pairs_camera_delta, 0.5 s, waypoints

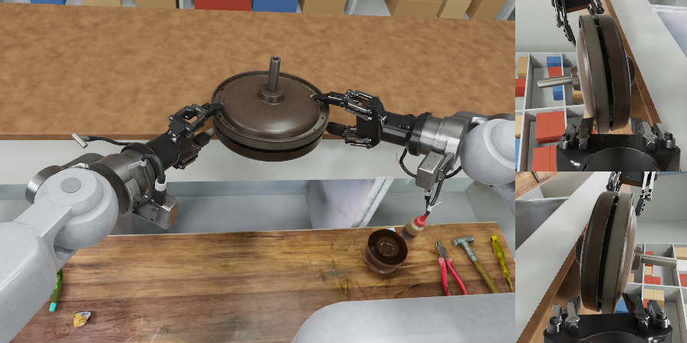R 110 -111 773, -83 -29 49, -20 -66 -72, 58. L -73 -92 738, 51 -46 73, -26 72 64, 51. Camera 996, 10 -58 -81

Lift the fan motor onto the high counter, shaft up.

R: position x=+12 y=-100 z=+44 rotation rx=+5.3 ry=-1.2 rz=+2.2 grip=-41 | L: position x=+15 y=-102 z=+46 rotation rx=+5.4 ry=+0.3 rz=+1.7 grip=-40
